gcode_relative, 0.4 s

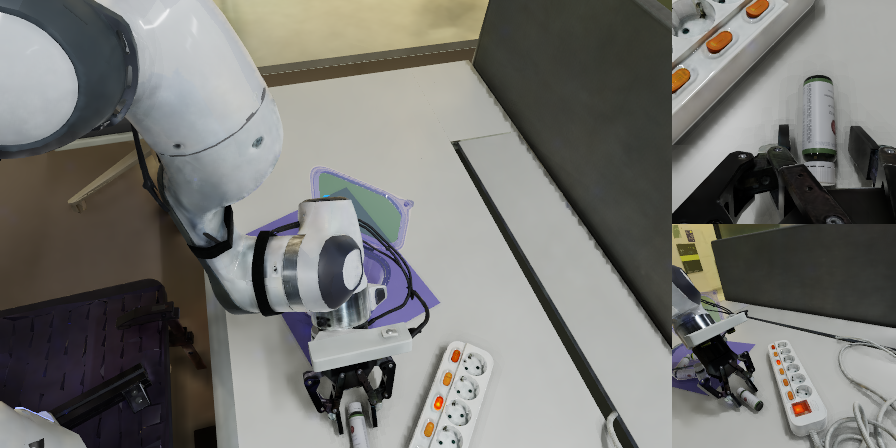R 441 -17 16, -1 -65 -76, -100 3 0, 44. Camera 358 -225 779, 15 60 -78, 97 -24 0

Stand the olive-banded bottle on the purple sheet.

G91 G1 X0.2 Y-0.1 Z0.4 A0.0 B0.0 C0.0 S44.0
